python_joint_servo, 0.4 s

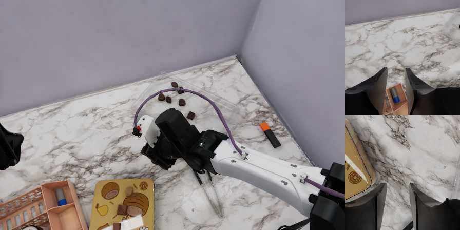R joints 31 102 73 -18 -12 -13, 378 -48 122, 46 53 -71, 74 -67 -1, 35. L joints -6 85 88 -29 5 2, 435 251 336, 89 -17 -42, -19 -98 1, 30. Camera 122 -9 765, 50 -18 -85, -33 -94 0
right.servo_j([0.546, 1.772, 1.272, -0.320, -0.211, -0.220])
right.gripper.move(0.035)
left.servo_j([-0.113, 1.476, 1.544, -0.498, 0.080, 0.028])
left.gripper.move(0.030)

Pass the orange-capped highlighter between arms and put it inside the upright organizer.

right.servo_j([0.409, 1.737, 1.332, -0.442, -0.229, -0.285])
right.gripper.move(0.034)
